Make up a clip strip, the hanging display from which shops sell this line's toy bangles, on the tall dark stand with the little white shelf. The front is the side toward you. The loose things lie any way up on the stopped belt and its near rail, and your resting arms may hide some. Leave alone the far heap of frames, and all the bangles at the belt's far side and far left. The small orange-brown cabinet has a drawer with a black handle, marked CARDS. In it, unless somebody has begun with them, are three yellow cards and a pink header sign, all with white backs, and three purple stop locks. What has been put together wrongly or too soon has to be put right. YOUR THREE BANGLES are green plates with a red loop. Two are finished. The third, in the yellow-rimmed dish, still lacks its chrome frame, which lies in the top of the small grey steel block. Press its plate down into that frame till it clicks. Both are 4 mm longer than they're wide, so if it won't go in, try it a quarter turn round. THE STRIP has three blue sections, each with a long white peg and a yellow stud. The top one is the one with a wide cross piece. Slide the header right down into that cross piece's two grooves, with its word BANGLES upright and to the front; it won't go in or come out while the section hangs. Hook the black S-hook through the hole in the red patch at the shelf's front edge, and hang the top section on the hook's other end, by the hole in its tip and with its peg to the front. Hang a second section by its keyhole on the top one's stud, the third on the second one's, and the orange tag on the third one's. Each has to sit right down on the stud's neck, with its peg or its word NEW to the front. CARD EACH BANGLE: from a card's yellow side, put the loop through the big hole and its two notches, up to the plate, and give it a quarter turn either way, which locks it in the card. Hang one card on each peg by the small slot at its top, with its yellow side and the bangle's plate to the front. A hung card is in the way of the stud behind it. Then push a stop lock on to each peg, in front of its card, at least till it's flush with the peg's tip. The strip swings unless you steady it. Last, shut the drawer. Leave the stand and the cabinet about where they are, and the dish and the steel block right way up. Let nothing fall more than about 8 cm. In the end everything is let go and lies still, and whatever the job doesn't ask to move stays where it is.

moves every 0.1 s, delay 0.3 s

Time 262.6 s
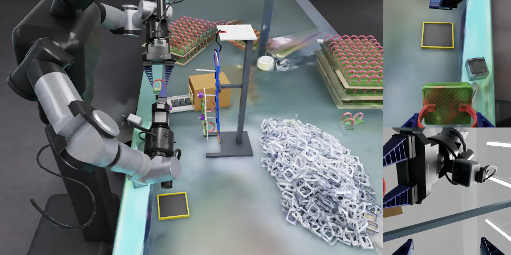C539 R475650488495462592506408462058e439628398 L469663511506562422401493488049e430644611

L505483488493501499490
L504486490494501499490
L504485489494501500490
L503486489495501500490
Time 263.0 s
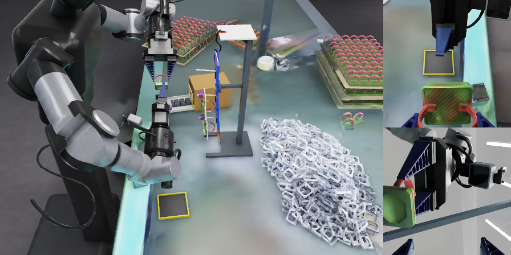C539 R475650488495462592506408462058e439628398 L472654505505552415401494491049e433646608

L503489492496501499490
L502491493496501499490
L502493494497500500490
L501494495497500500490
